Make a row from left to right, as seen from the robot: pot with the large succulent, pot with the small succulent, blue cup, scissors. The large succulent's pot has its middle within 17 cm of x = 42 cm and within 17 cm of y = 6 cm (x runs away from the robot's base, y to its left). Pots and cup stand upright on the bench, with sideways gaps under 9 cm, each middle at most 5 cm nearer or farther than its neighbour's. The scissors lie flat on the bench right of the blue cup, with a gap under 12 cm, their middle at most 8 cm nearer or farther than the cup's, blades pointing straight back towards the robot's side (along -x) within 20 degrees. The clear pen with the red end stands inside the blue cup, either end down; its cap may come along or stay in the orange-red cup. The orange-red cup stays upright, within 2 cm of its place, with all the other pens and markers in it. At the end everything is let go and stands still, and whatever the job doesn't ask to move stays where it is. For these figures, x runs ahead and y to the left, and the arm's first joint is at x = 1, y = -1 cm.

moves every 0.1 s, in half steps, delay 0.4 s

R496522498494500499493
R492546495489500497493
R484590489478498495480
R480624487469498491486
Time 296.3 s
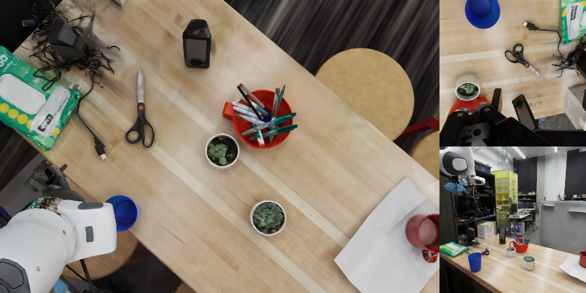C584 R443705258498594533428476565088e390645129

R479648485462498488474
R482660486460498485485
R484664486463498486474
R487664487464496484483
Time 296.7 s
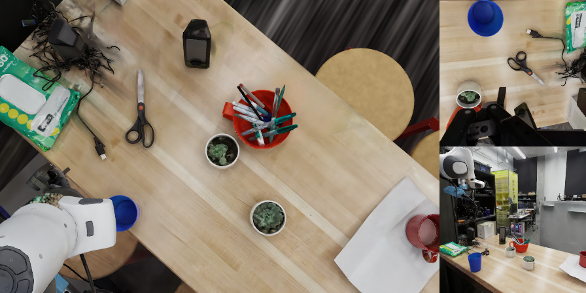C584 R440714257498597525426481565069e391643132

R495654489470496486479
R501646490473496486485
R507618496482498490493
R512596500491500494500
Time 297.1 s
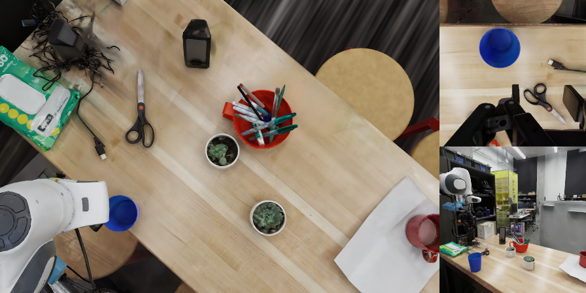C584 R435739254503600505424499565048e394639142

R514558503
R514528503
R511508503
R509500504
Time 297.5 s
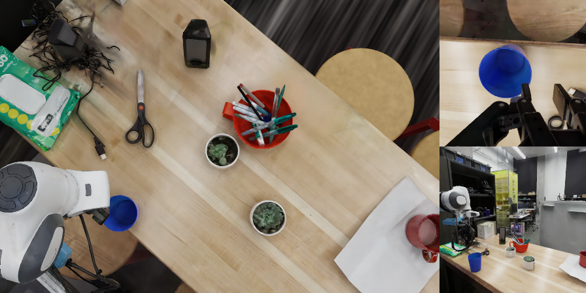C584 R434758252507600493423510562032e399636154

R509498504501502494500
R509498504501502494500
R508498502
R506498501
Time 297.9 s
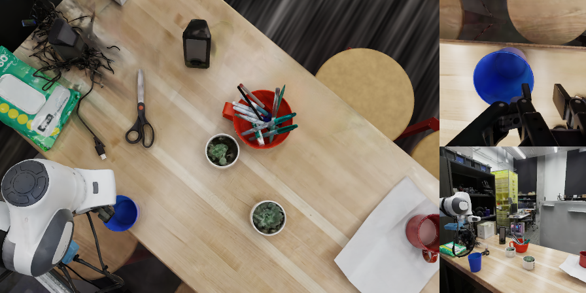C584 R435762252506600492423510562032e401635159

hold
hold
hold
hold
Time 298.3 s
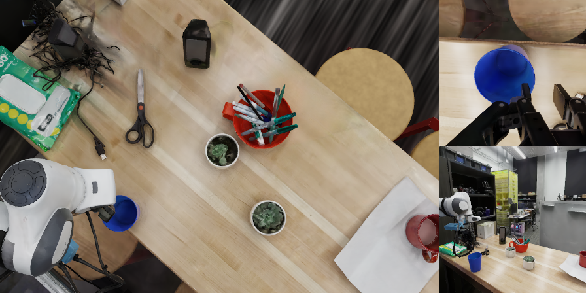C584 R436762252508599493423511563032e401635159

R502512496
R502528492
R504542491
R503554489
R502556492
R500556496
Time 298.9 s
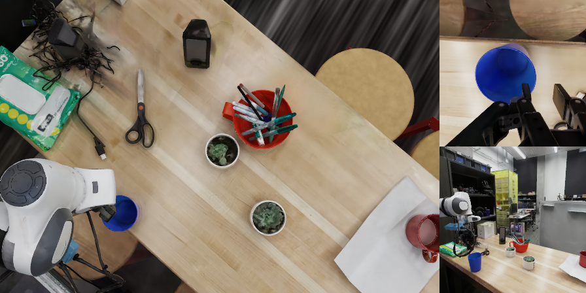C584 R436763252509599493423511563032e401635160

R499550498
R499544498
R499532498
R497522499
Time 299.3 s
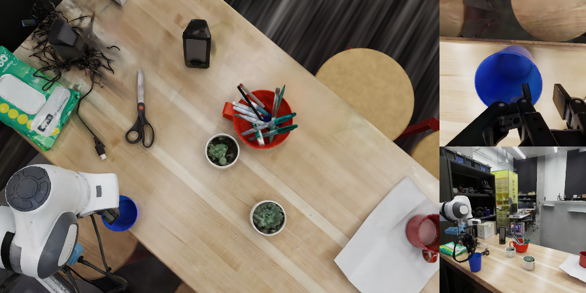C584 R437769251510599493423512563032e403635163

R497514499
R497510499
R497508499
R497508499
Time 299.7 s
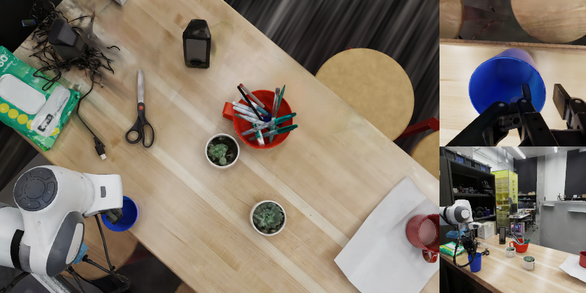C584 R437773251509599493423511563032e405635166

R499508498
R499506498
hold
hold
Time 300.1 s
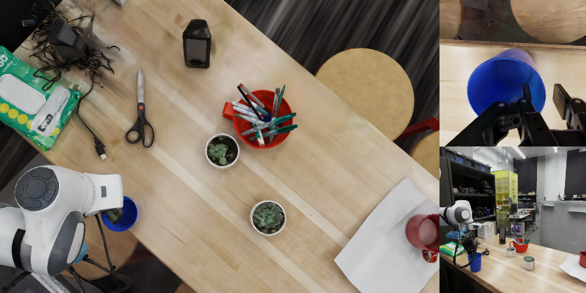C584 R437774251509599493423511563032e406635167

hold
hold
R500498500500500500468
R500498500500500500468
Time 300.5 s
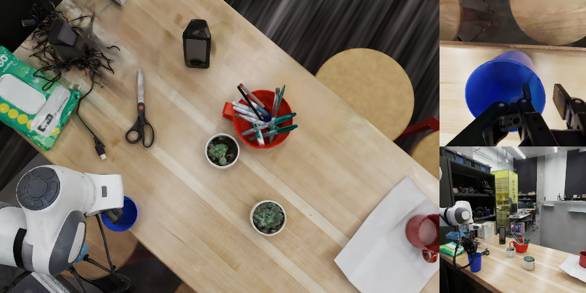C584 R437775251508599493423511563032e406635168

R500498500500500500470
R500498500500500500481
R500498500500500500491
hold
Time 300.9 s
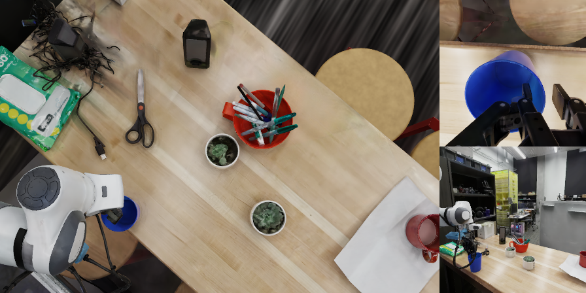C584 R437775251508599493423511563019e406635168

R500474500
R500450500
R500426500
R496406498
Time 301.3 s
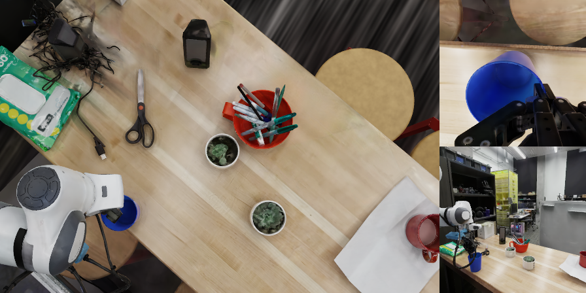C584 R437775251508599493423511563004e405635167

R491424496
R487446494
R485472491499496506496
R485486491497496507496
R485492491497496507496
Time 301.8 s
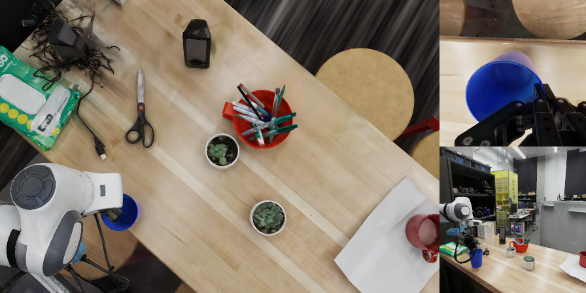C584 R439766252511599493425512564004e403635163

R485492491497496507496
R489492493499498506496
R492492495
R497494499
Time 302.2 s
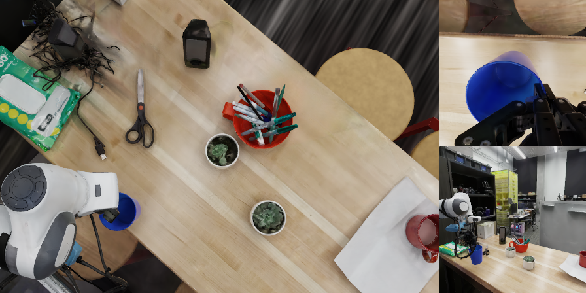C584 R438763251511599494424512564004e400635159

hold
hold
hold
hold
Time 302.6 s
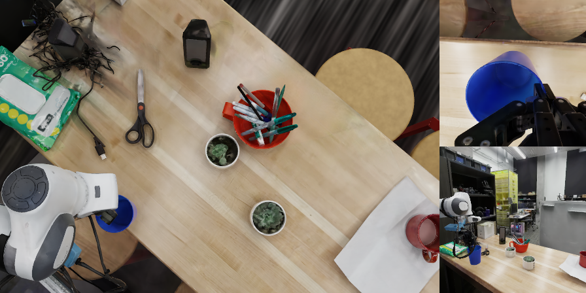C584 R437762250509599493423511563004e400636158

R526504493
R550504485
R598508472
R637512459
R665516451
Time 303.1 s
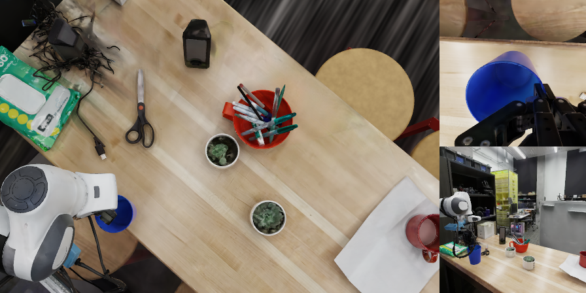C584 R437762250509599493423511563004e400636157

R677522451
R680526456
R679528462
R674536469
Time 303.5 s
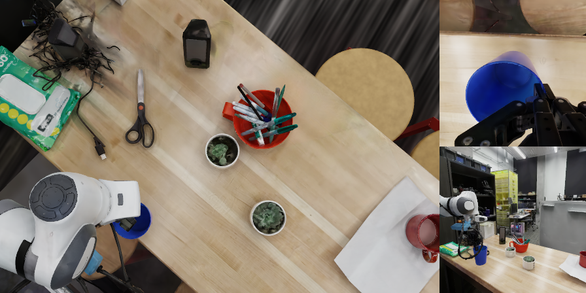C584 R453761245507600493424510564004e402635158

R672544473
R633558486
R598568495
R556566507
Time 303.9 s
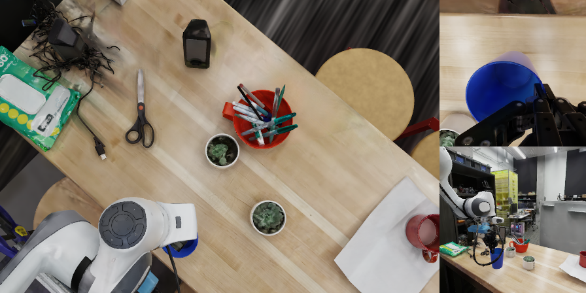C584 R478763236507600493424510565004e409635163

R533558512
R523538514500496496496
R522524512
R521514511
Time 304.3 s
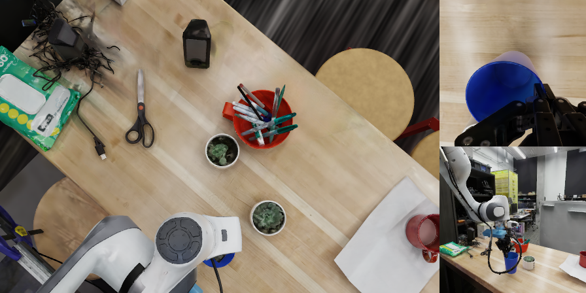C584 R493770232507600493424510565004e419635169

R520510509
R518510510501498494526
R517510508501498494526
R514510508501500497525
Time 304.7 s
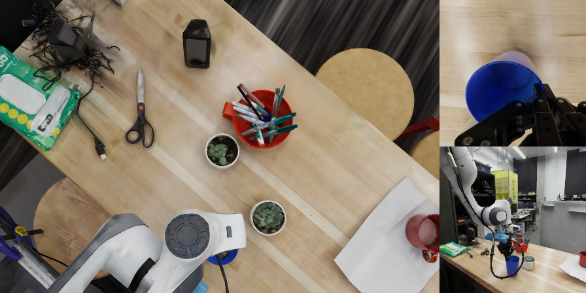C584 R493773232506600492423510563004e423636172

R509510504501502497514
R505506504499502498505
R499504503
hold
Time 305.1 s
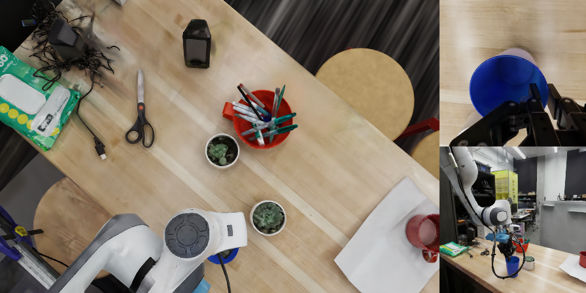C584 R495774233508599493423511562025e424636173

hold
hold
hold
hold
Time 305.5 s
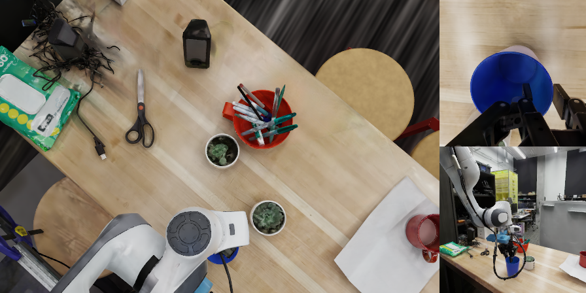C584 R496775233509599493423511563030e425636174

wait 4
R497472499
R495446503
R496424505501500502500
R494412506503500505500
R524424523506500510500
R553440540507498515500
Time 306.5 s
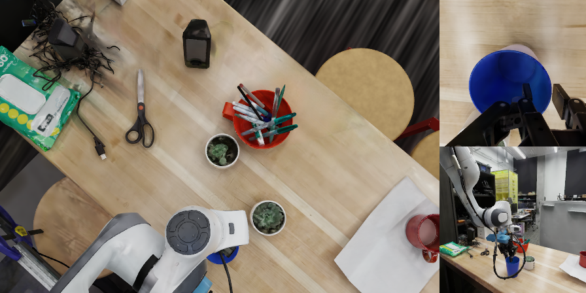C584 R496773234509599493423512563030e424636173

R594472560508496516492
R625500576507496519492
R618538573505496520491
R601568564505496520500
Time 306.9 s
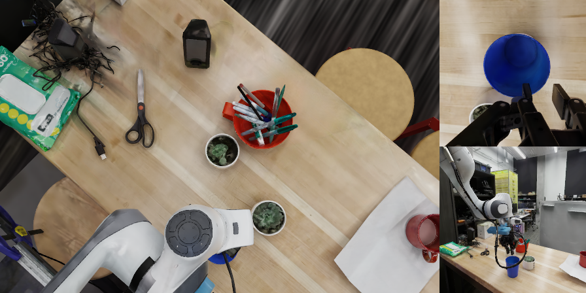C584 R500761237510599495424511564030e422636171

R561588545503496517500
R531592530501496513500
R513566520501496509500
R505538516503496505500
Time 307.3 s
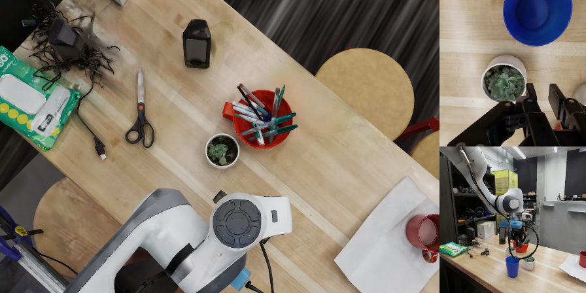C584 R517760245506600499424505565020e432638177

R504514514
R503504512
R502502511
R500504507
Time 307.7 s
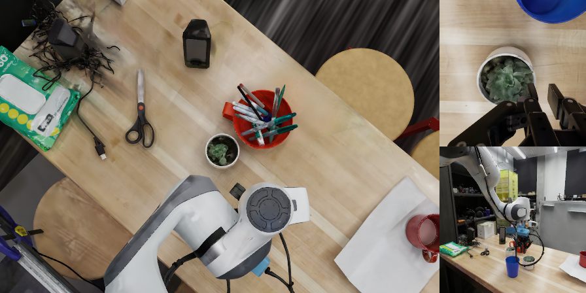C584 R520772247501600498424502565020e442643183

R500506507
R500506504
R500506504
R499504503
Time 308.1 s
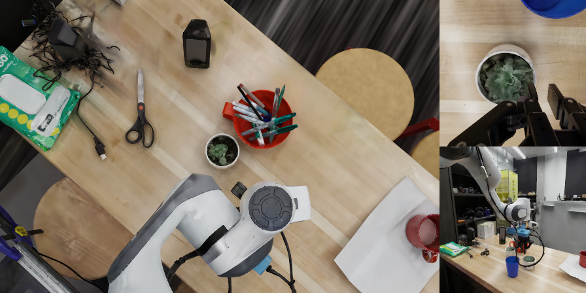C584 R520771248501600499423501564020e442643184

hold
hold
hold
hold
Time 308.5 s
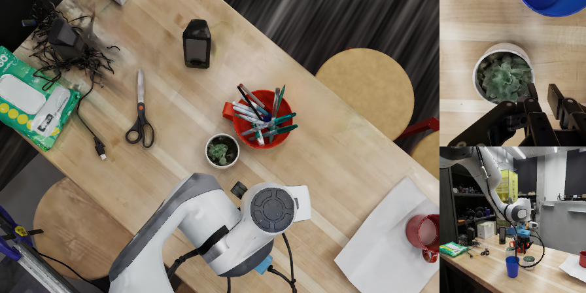C584 R520772249500600500422500563020e443644184

R501514494
R502528492
R500540493
R497548492
R496544493
R494538494
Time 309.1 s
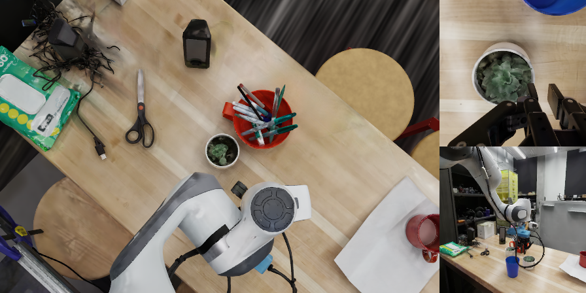C584 R521773249500600500423500563020e444644185

R494524494
R494512494
R493504493
R495502492
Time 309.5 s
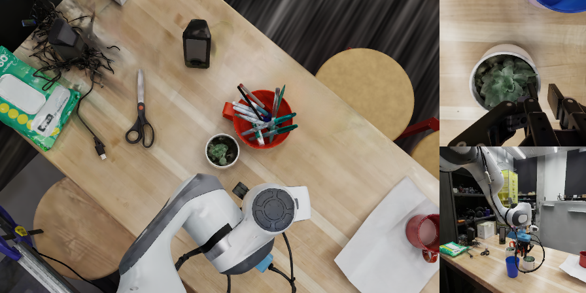C584 R521780248500600500423500563020e446646187

R495502492
R495500492
R496500493
R496500493
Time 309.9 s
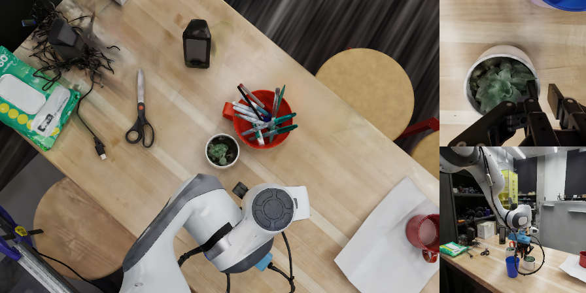C584 R521781249500600500423500563020e447647188

R496500493
R496500493
R496500493
R497500495
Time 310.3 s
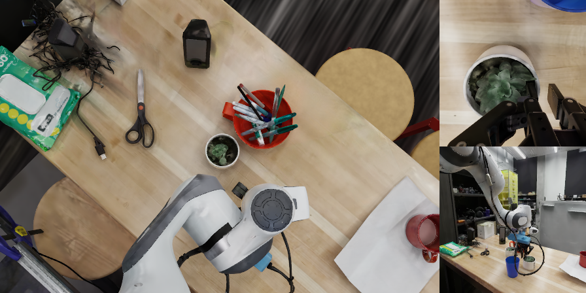C584 R521781249500600501423500563020e447647188

hold
hold
hold
R500500500498500501480
